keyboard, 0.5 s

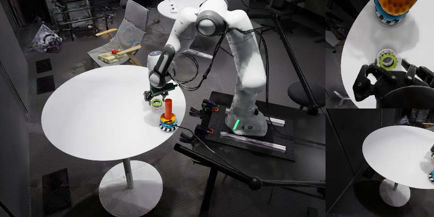R -42 1004 1164, 1 100 -2, -92 0 -40, 88. Camera 1045, 0 67 74, 100 0 0

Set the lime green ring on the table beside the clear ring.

-
